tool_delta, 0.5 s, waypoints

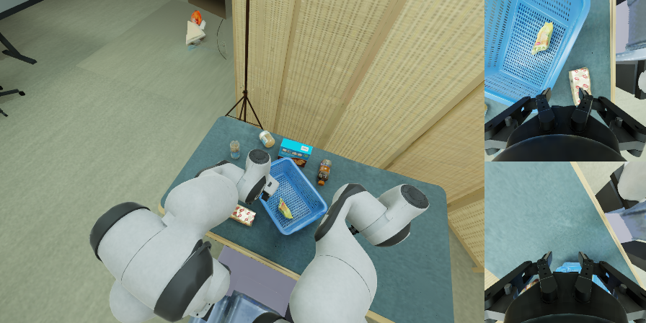R 434 814 202, 1 100 1, -88 1 -48, 56. L 55 894 367, 0 100 -1, -57 -1 -82, 60. Camera 1055, 0 85 53, 100 0 0

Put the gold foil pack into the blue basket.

R500500500500500500499 L457569599501499479525
